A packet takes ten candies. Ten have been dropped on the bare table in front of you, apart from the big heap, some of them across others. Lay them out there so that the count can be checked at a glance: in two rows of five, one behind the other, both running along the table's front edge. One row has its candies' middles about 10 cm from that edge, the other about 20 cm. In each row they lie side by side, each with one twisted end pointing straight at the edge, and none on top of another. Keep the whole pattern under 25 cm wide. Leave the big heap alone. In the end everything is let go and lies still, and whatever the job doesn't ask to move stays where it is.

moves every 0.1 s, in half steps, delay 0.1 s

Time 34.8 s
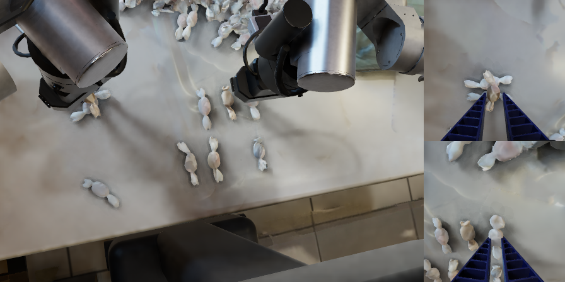C575 R564680287500600500598500518018e624594279 L491678286500600500574500568028e448589242

R500506500500500500514 L500504500500500500479
R500502500500500500512 L500504498500502500479
R500502500500500500508 L500502498500502500490
L500502498500500500493
L500502498500500500493
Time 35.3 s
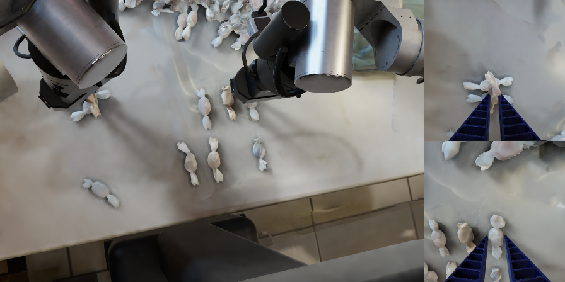C575 R564681287500600500598500518028e624594279 L491679286500600500574500567015e448589242

L500502498500500500493
R500478500 L500480498
R500456500 L500458498
R508454502500500500540 L521460498502506500490
R518464500500500500540 L543478491502510500490
R527478498500502500540 L562490479500512500490
R529486498502500500540 L567492476500510500490
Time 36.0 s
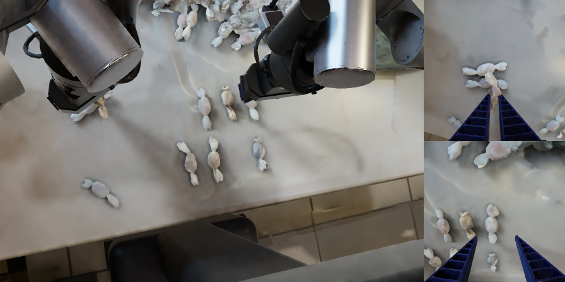C575 R567673287500600500598500518069e628591280 L496673284500600500576500565015e448588243

R524494495500500500528 L553492483500508498490
R521496496500500500512 L551494482500508500490e524522511
R528496496 L560498478500510500490e534528515
R526498495 L558498480500508498490
R524494495 L549498482500508500490
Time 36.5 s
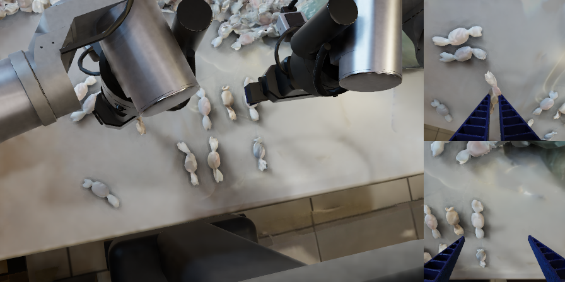C575 R574672286500600500598500518103e634589278 L511672278500600500581500559015e455593247

R528488496 L562498479500510500490
R523490497 L553498483502508500490
R524490495e523498487 L551498482502508500490
R528488494e528496484 L558498478500508500490
R525490497 L551498480500508500490
